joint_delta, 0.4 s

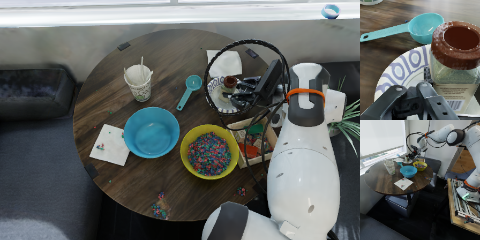R joints -30 53 3 -68 65 108 62, 775 -174 59, 47 76 -46, 85 -52 0, 43. Camera 275 -13 796, 46 1 -89, 1 -100 0

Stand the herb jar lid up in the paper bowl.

R502492497490497504499523
